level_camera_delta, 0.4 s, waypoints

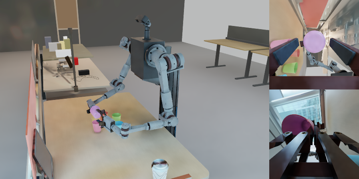R -281 777 1575, 34 -4 -94, 17 98 2, 3. L -267 749 1523, -65 -9 75, 3 -100 -9, 78. Base. Head 0 50. Camera 956, 0 34 94, 100 0 0

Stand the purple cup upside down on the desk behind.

R500500500500500500497 L499499502500500500438 B500500500 E500499
